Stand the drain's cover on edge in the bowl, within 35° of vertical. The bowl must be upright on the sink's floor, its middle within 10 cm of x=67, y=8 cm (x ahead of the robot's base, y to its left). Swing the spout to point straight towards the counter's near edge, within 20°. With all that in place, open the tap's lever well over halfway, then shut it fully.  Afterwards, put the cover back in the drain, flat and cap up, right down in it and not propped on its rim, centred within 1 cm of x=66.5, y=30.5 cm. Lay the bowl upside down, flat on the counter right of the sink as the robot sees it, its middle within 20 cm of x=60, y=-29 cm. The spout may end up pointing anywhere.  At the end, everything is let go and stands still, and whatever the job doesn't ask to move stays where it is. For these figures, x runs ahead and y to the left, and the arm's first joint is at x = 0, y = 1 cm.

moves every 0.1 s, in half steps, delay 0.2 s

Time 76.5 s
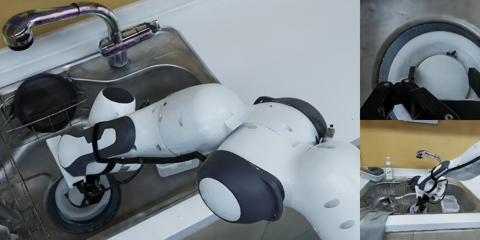C554 R433765380461589478449500586073e529637332

R499522497501500498490
R498530499
R496534500
R492534503
R488534508
R481534514
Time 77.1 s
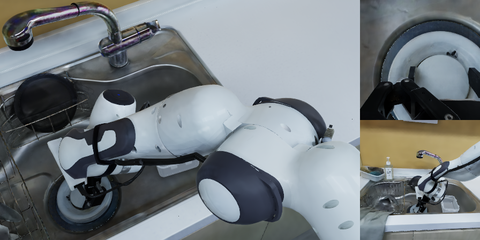C554 R434767379462590477449501586073e529637332

R476534520
R470532518
R468532514
R473534508501500503490
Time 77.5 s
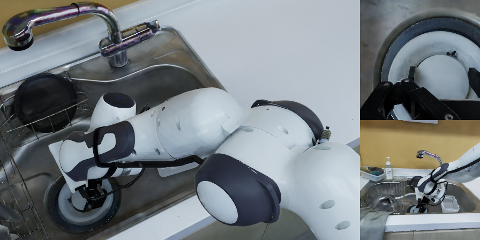C554 R434769379463590477449501586073e528639332

R477534503498500504490
R485534504497500507490
R489534504494500513490
R492532503494500515490
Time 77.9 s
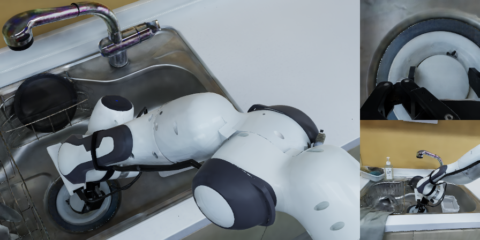C554 R432771379462590477449501586073e527642332

R496532505493500516490
R499534506492500518490
R499532506493500516490
R498530504495500511490
